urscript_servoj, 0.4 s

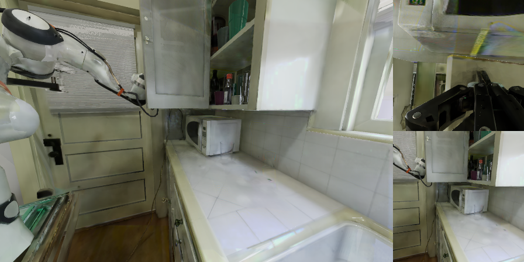R joints -90 -41 109 -98 -29 157 76, 714 357 378, 87 -23 -43, 24 97 -3, 0. Camera 289 -475 353, 54 82 -19, 83 -55 1
servoj([-1.5662, -0.7092, 1.8941, -1.7170, -0.5019, 2.7373, 1.3241])
rq_move(255)

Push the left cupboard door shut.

servoj([-1.9700, -0.8817, 2.0755, -1.2995, -0.3273, 2.6192, 1.2282])
